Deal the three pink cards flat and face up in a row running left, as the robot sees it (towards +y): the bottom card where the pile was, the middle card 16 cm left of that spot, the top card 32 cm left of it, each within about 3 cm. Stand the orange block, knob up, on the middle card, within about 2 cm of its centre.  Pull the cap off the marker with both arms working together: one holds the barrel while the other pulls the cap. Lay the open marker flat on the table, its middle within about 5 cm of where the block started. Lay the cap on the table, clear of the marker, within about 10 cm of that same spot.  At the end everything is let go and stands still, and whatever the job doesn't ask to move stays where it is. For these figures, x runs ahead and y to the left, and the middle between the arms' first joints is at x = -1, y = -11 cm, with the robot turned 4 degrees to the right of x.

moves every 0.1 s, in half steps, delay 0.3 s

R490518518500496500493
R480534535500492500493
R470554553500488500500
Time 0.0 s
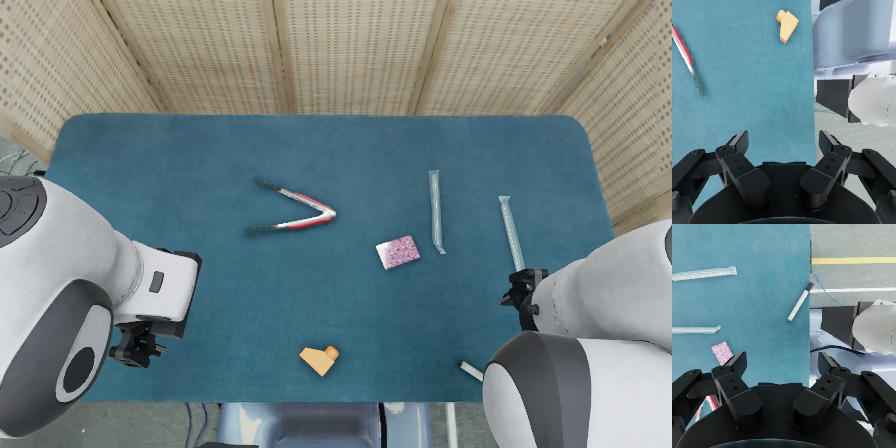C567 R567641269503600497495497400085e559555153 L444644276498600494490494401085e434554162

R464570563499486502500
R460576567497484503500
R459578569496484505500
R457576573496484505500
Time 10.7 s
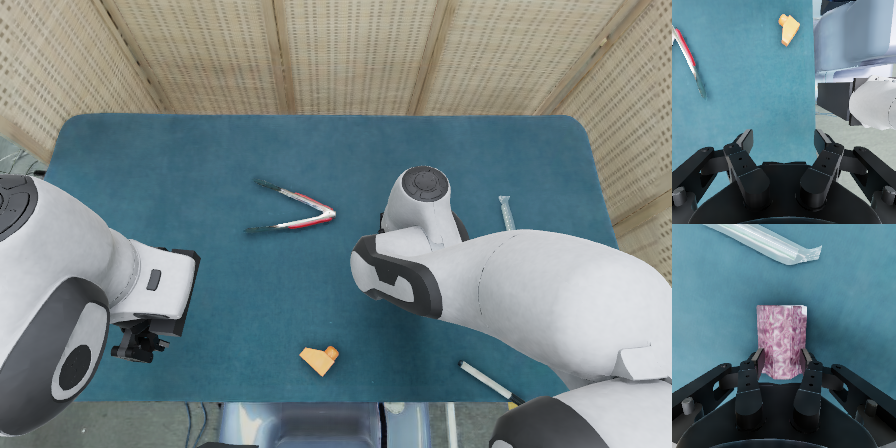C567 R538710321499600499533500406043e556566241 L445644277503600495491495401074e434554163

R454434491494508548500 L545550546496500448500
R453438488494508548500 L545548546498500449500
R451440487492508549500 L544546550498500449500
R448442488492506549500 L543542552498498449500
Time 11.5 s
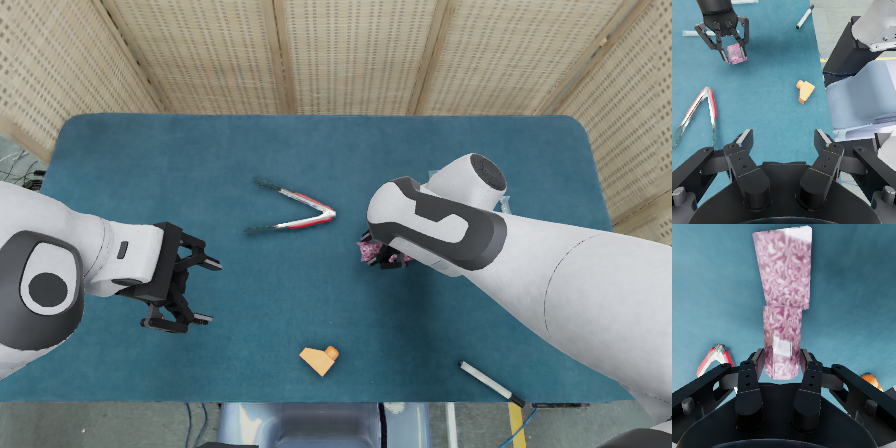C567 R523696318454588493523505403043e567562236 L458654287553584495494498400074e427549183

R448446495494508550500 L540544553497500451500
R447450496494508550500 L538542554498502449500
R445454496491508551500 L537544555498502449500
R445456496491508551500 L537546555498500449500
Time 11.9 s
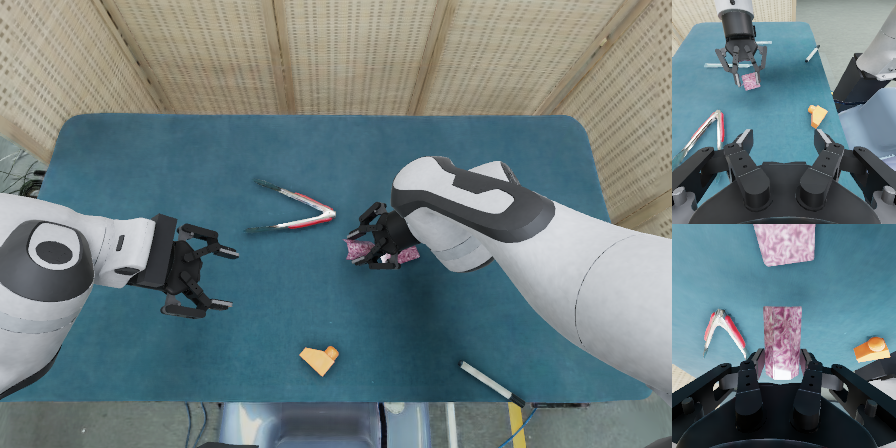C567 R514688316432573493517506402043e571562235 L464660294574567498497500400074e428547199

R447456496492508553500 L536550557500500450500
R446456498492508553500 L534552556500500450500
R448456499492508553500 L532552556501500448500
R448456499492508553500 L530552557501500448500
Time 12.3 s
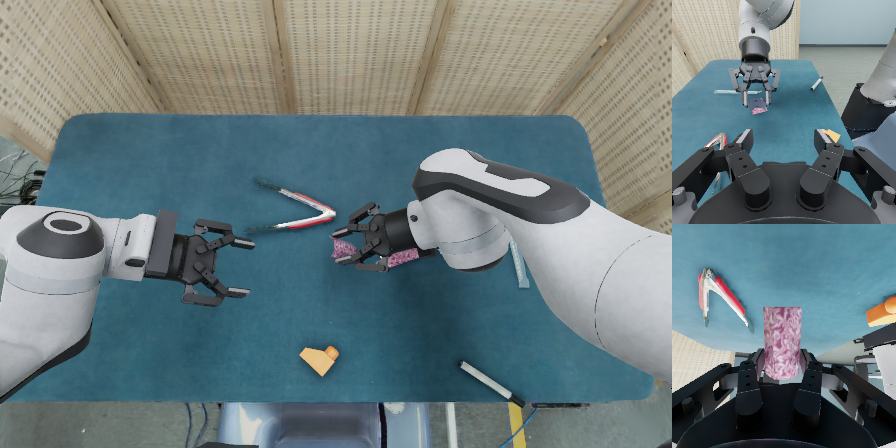C567 R506680314415553494511506401043e576563236 L470664300589545498498500400074e434550218

R448456499492508553500 L533552554501498448500
R449456497492508553500 L536550553501498448500
R457466499492506544500 L543540541502500461500
R470474500494504534500 L544528528500500474500
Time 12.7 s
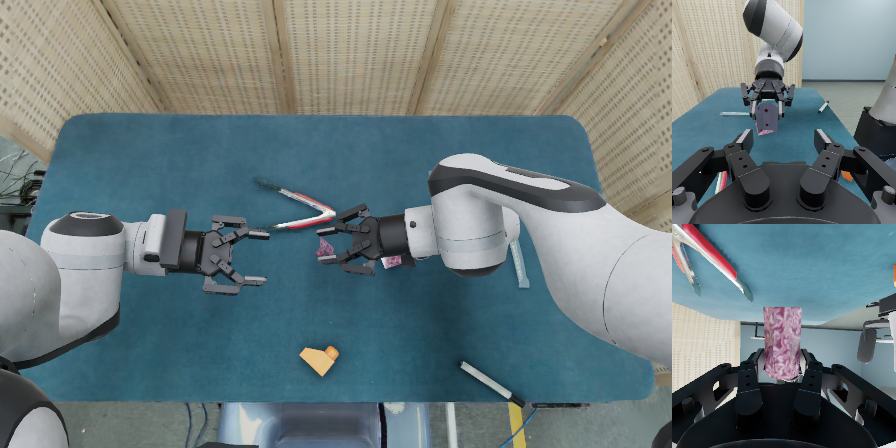C567 R498673313404528496505504400043e580567239 L476669306598521500500500400074e439559239

R478482501495504526500 L543514521503502484500
R485484504496504520500 L539500515503500488500
R489488504499502513500 L523496512504500491500
R495492502499500508500 L518496508503500493500
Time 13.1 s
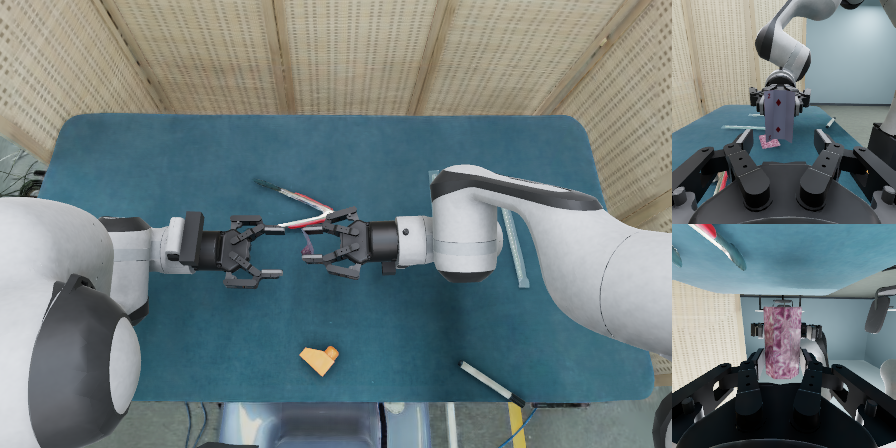C567 R491668312400507499501501400043e585572243 L482675311600504501501498400074e441570253

R498496504 L517500505
L520500504
L523502503
L524502504
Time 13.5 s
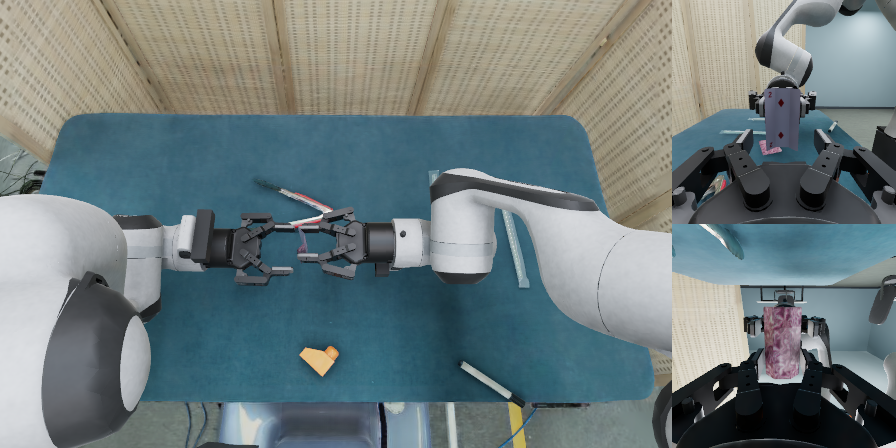C567 R490667312400501500500500400043e586574244 L486675312600502500500499400074e442571255

L525504502
L519506502
L514506504
L507508503
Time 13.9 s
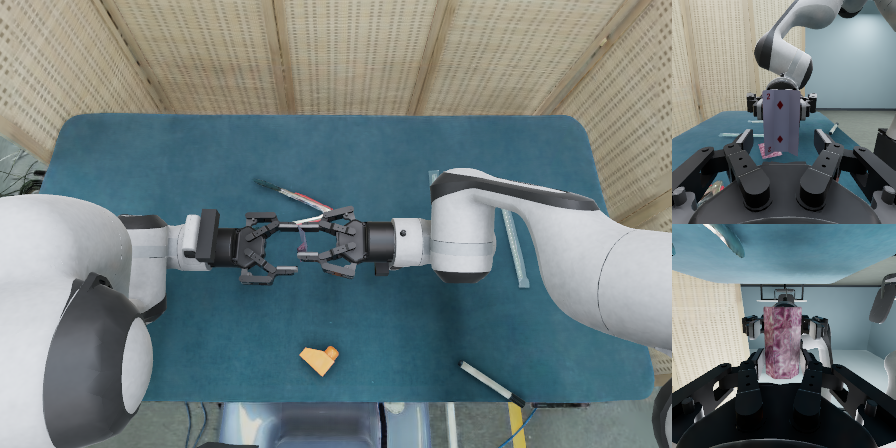C567 R490667313400500500500500400043e587574244 L489674312600501500500499400074e442571255

L505508502
L505508502
L505508502
L505508502
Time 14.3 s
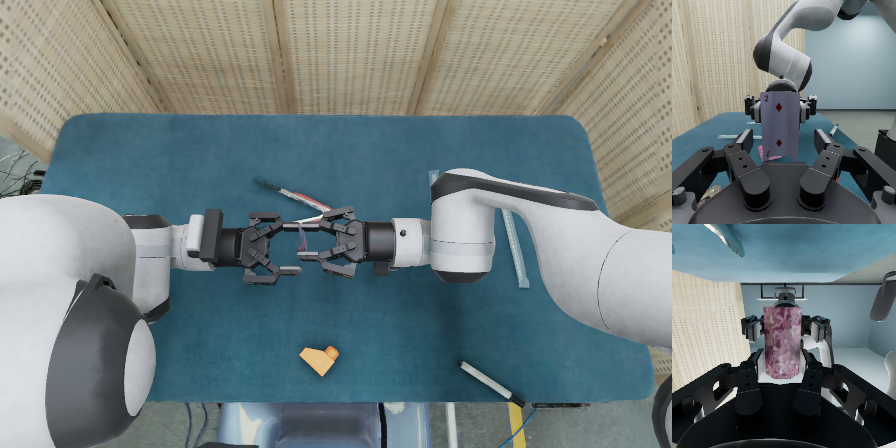C567 R490667313400499500500500400043e587575245 L490674312600500500500499400074e443571255

L504508502
L504506502
hold
hold
hold
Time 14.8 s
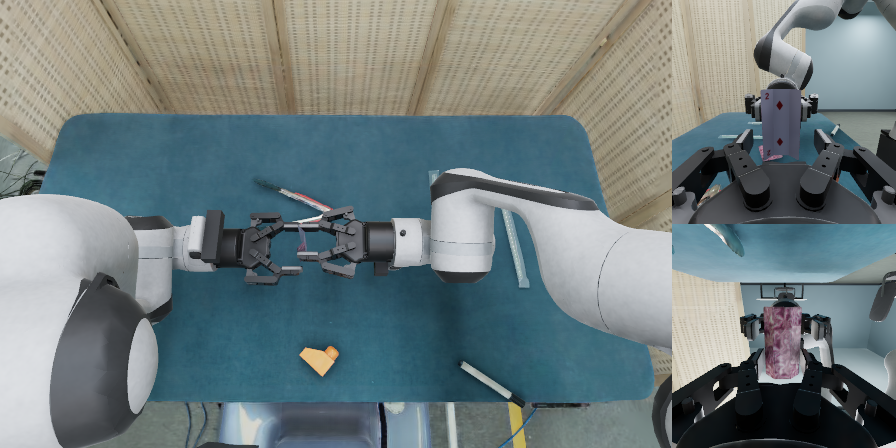C567 R490667313400499500500500400043e587575245 L491675312600499500500500400074e443572255

hold
hold
hold
hold
hold
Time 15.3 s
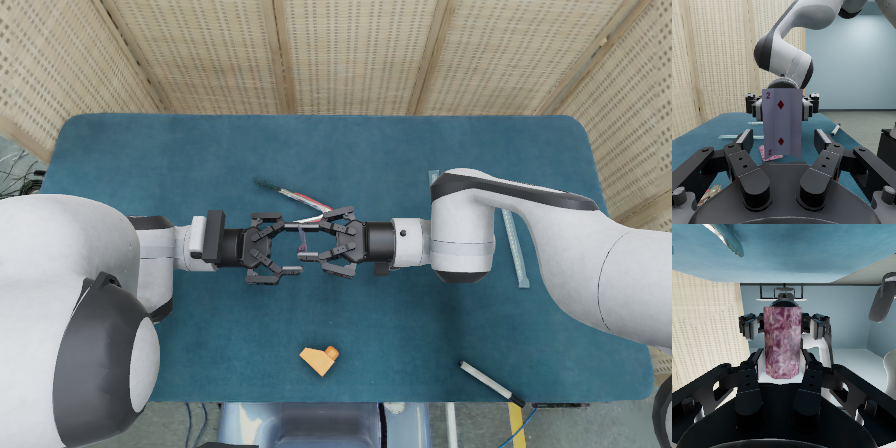C567 R490667313400499500500500400043e587575245 L491675313600499500500500400074e443572255

L500500500499500502475
L499500502499500502475
L499500502499500502478
L499498502498500499488
L500498500
hold
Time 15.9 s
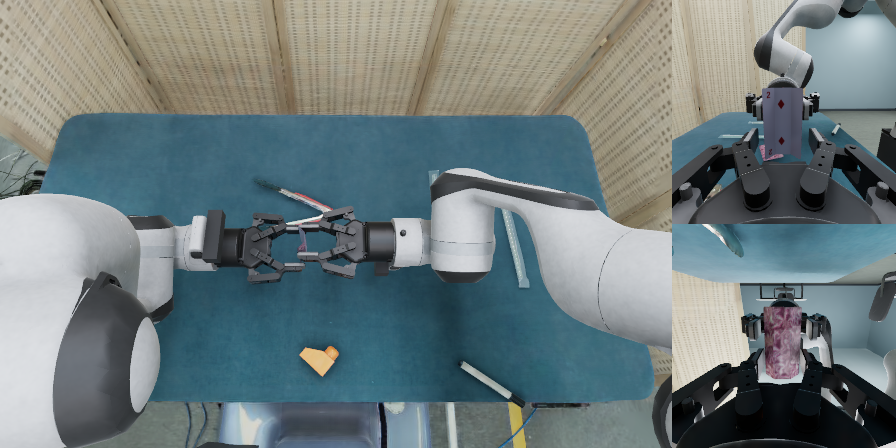C567 R490667313400499500500500400043e587575245 L491675313600500500500500400057e443572255

R501500498501500498529
R501500498501500498529
R503500499500500500524
R505500498500500500515
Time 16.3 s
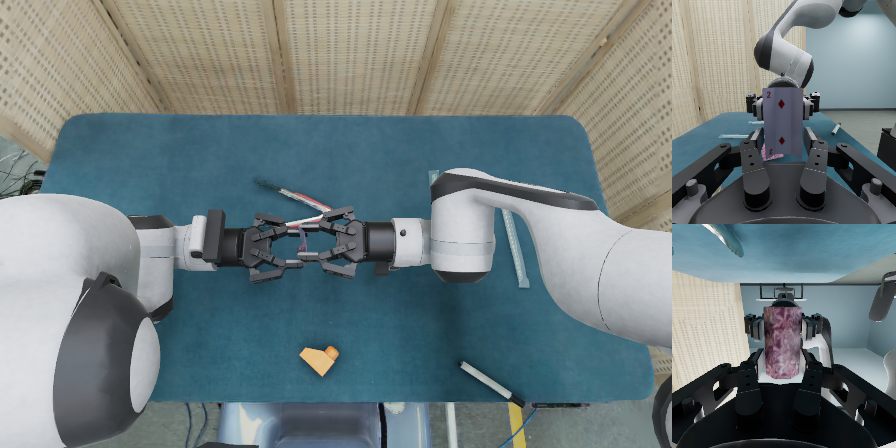C567 R490667313400499500500500400045e587575245 L491675313600500500500501400049e443572255

R527500499501500498506 L485498500
R546500499 L468498499499500502500
R560508502502498486500 L454504500497498512500
R566518503505496474500 L445510500496496524500
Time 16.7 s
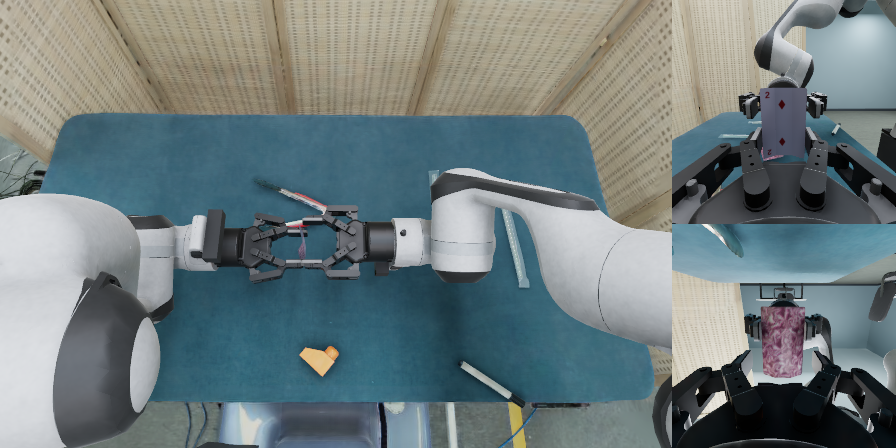C567 R490667313400500499501500400072e587575244 L491675313600500500500500400049e443572255

R559524504506494461500 L449516497495496537500
R550528506508494451500 L456512496493496545500
R544532508509492445500 L465506491491494551500
R541536507510492443500 L471504487490494552500
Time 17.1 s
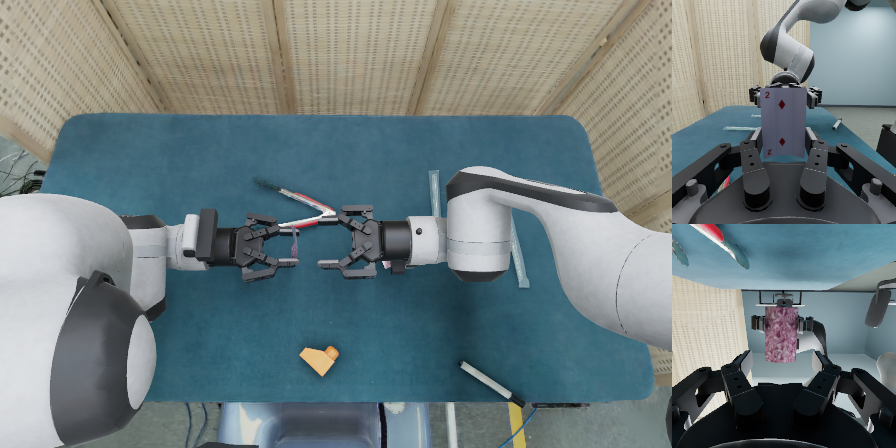C567 R498669313400506498502501400072e588573242 L486678314600506503503498400049e442571254

R540538509510492441500 L473502482492494553500
R540538509510492441500 L471504481493494551500
R542538508510492443500 L469506480491492551500
R544538508511492444500 L466508478491492551500
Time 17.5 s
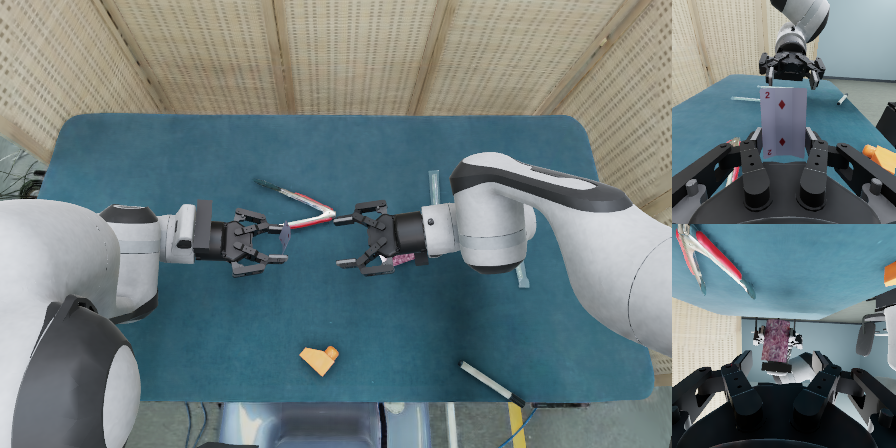C567 R506674314405530495507504400072e584568238 L480682317595531505507495400049e443565248

R544538508511492444500 L465510480491492551500
R546538509511492444500 L465510480491494551500
R545538507511492446500 L464510482492494549500
R545536507511494446500 L464510482492494549500
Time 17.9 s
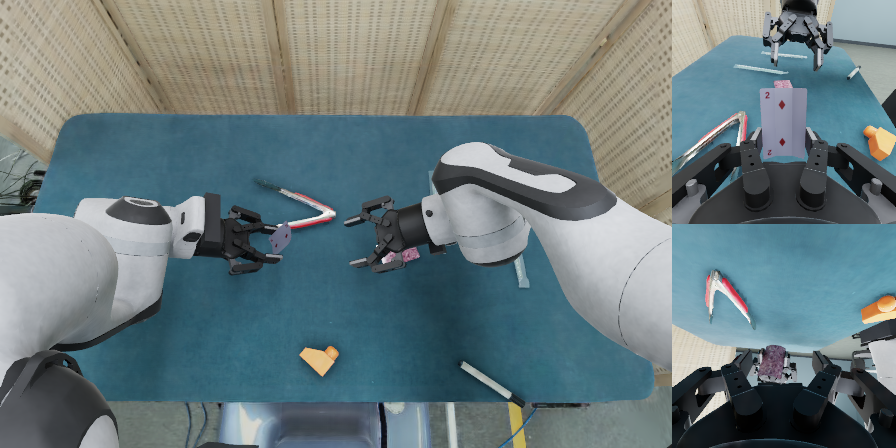C567 R513679316417555492513506401072e577563235 L476685318583555507513493401049e445559239

R546536505511494446500 L463512484492492549500
R547536503511494446500 L463514484491492551500
R548536501511492446500 L463514484491492551500
R548536501511492446500 L463514486493494551500
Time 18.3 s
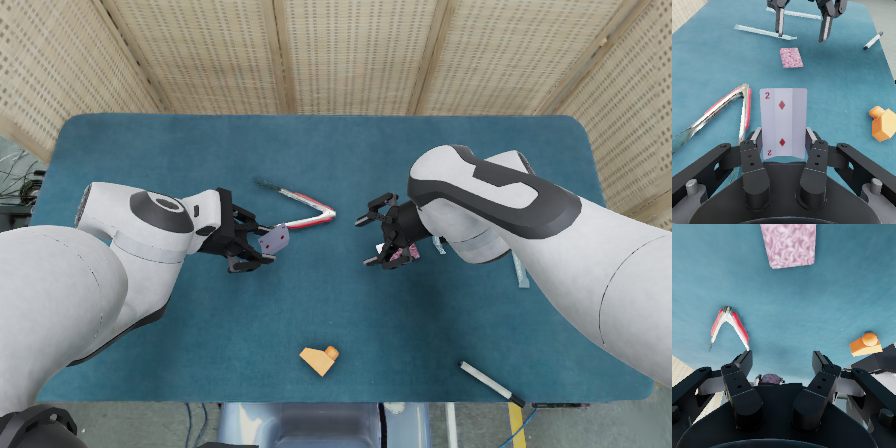C567 R520685318435576492520506402072e572561234 L472689318566575507519493402049e446556234

R548536501512492447500 L463514486494494550500
R548534501512494447500 L462514488494492550500
R548534501512494447500 L460514487492492549500
R548532501512492447500 L459516489491492551500
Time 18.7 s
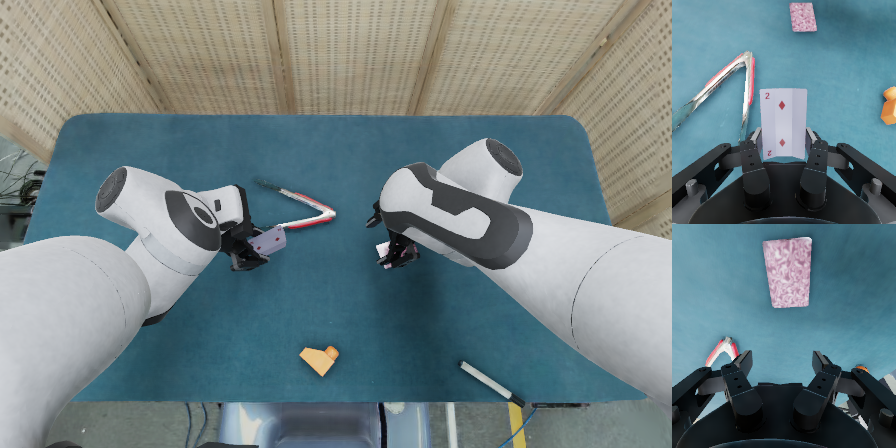C567 R527691320459591492526504404072e567560234 L467692318543590505525494403049e449555231

R540538502512492453500 L458522490492492549500
R532544501511494461500 L459530495494492548500
R518554499509496475500 L467546496496496535500
R507562499506498487500 L475556498498498525500
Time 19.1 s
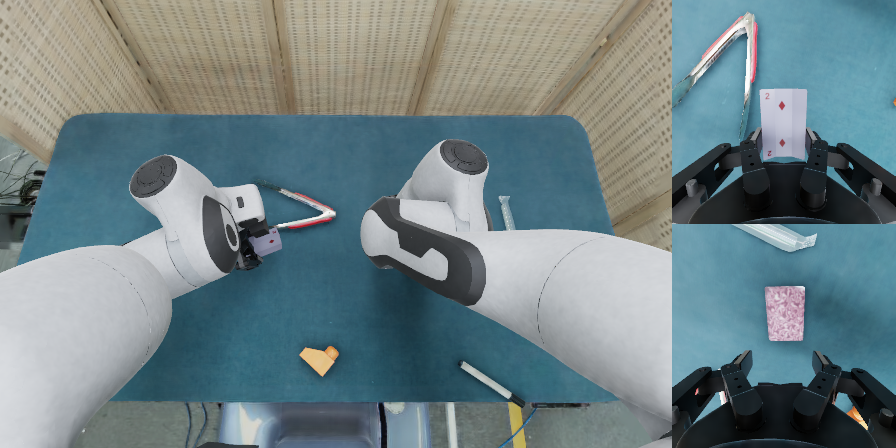C567 R535696321486599496531500405072e563561234 L463694318519598502530496405049e452555230

R500554500 L478548499498500514500
R499538502 L480546502500500511500
R498522504 L485542504499502506500
R496512505 L491538505
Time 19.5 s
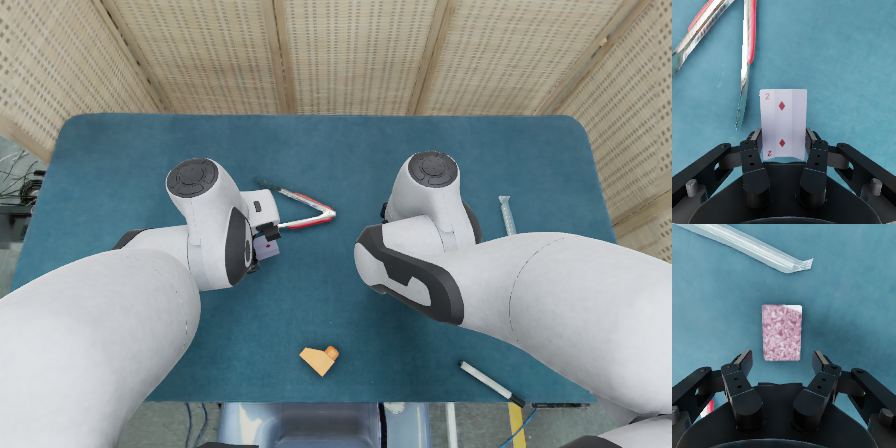C567 R538702321500600499533499406072e559562236 L460699317504600500534499406049e457557232

R496508505 L494536504
R494508504 L491528505
R495508502 L491524505
R496508500 L491522505
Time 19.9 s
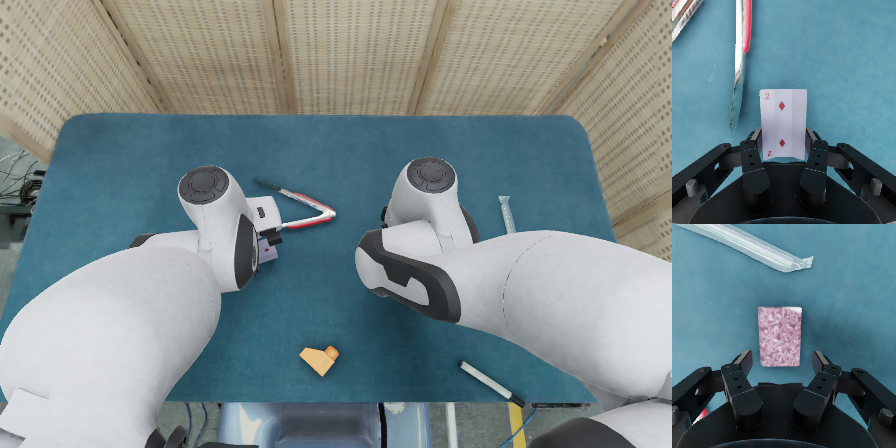C567 R539705321500600498533499406072e559564238 L459704317501600500534499406049e460560235

R498506499 L491524505
R501504498 L492526503
L492522503
L492516503
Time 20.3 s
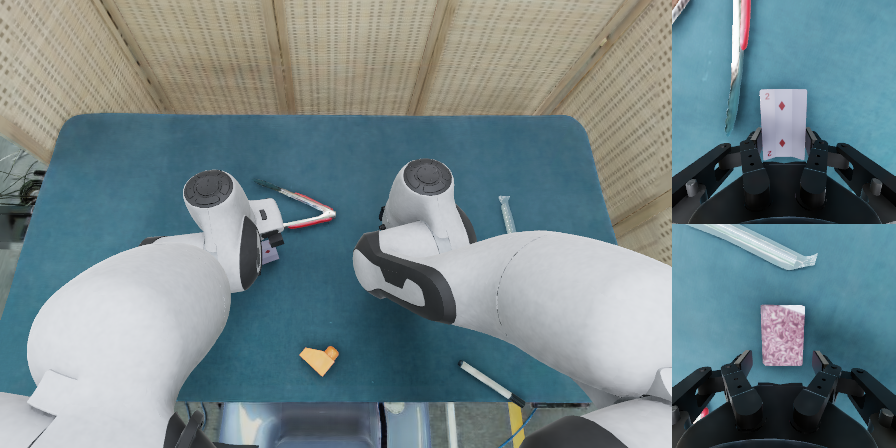C567 R538706321500600500534500406072e558564239 L459708317500600499535500406049e462562237

L491510505
L491506505
L492504503
L492504503
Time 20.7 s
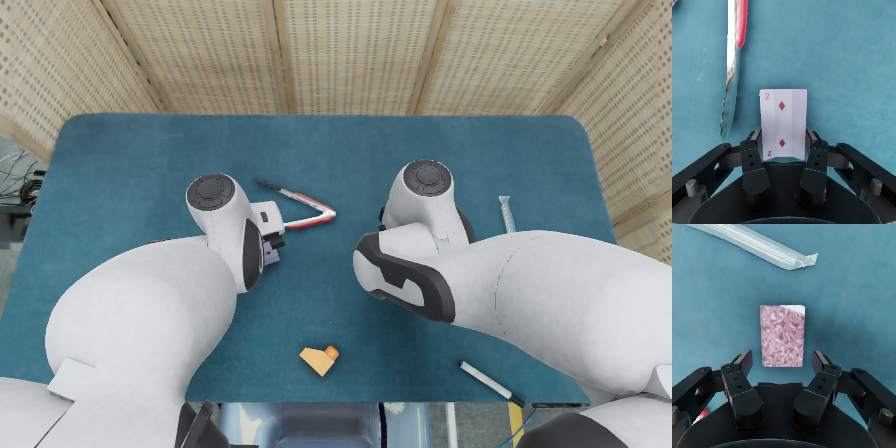C567 R538706321500600500533500406072e558564239 L459710317500600499535499406049e463563239

L496504500
hold
hold
hold
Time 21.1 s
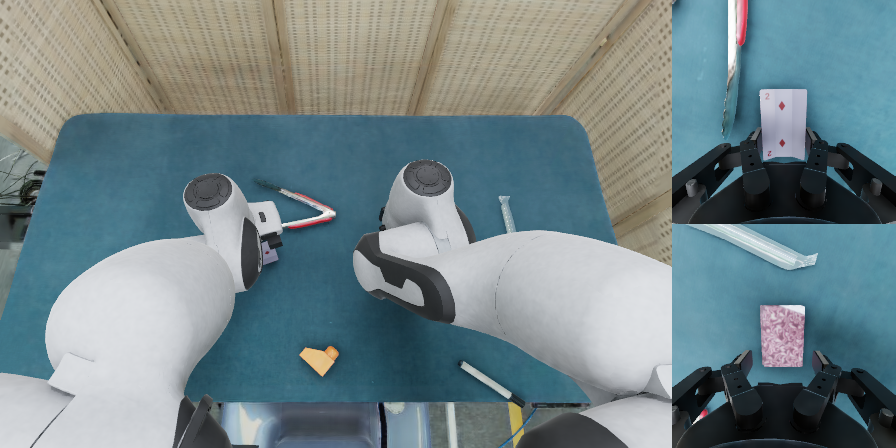C567 R538706321500600500533500406072e558564239 L458710318500600500533500406049e462564239

hold
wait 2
R500506500 L500498500500498500517
R501512498 L498498499500498500517
R501520498 L498496499500498500514
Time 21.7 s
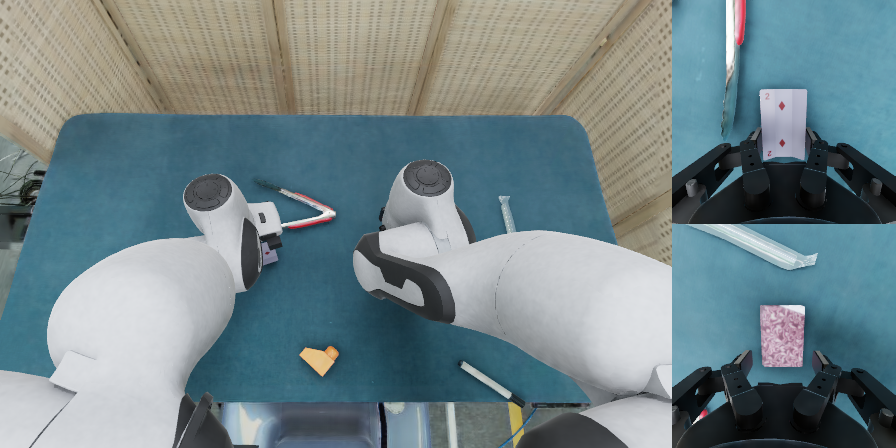C567 R538706321500600500533500406072e558564239 L458711317500600500533500405049e462564240

R502526501 L498494499500498500505
R502526501 L500478500501500494500
R503522503 L500464500500498489500
R503518503 L501454498500500485500
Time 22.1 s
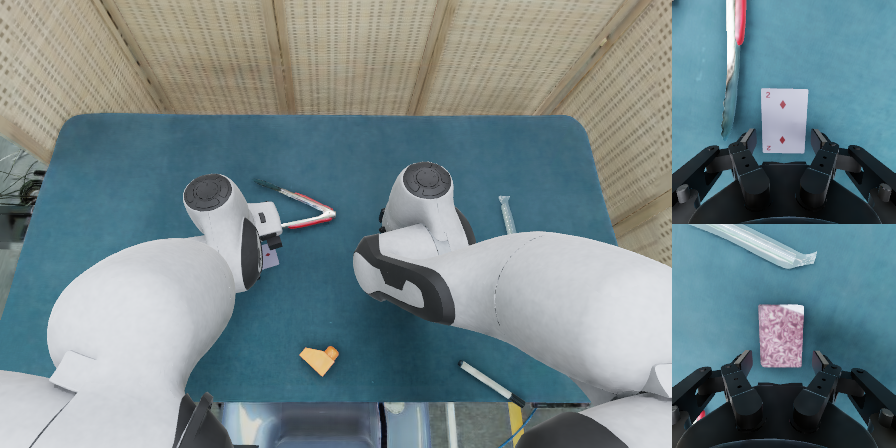C567 R538707321500600500534500406072e558564239 L458711317500600500533500406066e462564240

R502514505 L502448495498500484500
R502512505 L506450487496500483500
R502510505 L508456482496500485500
R502510505 L511462479496502485500
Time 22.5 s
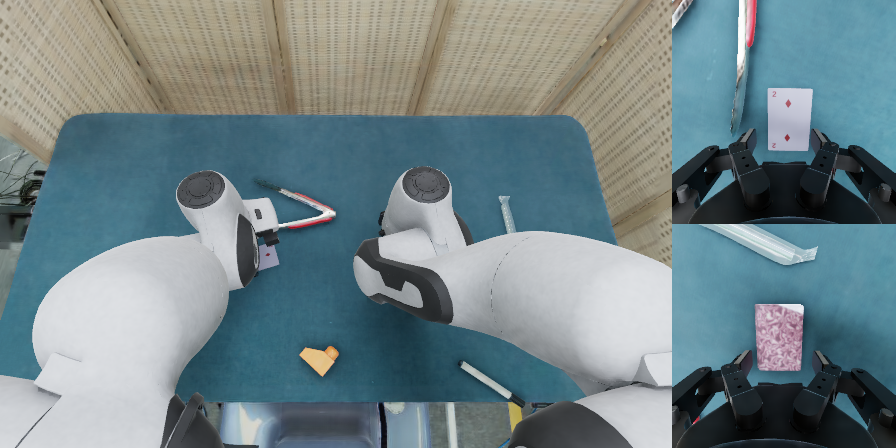C567 R538709320500600500534500406072e558565240 L458708319503600501534500406066e461563239

R502510505 L510466476496502485500
R502510505 L509468474495502487500
R502510505 L509468474495502487500
R499506506 L509474474494502489500
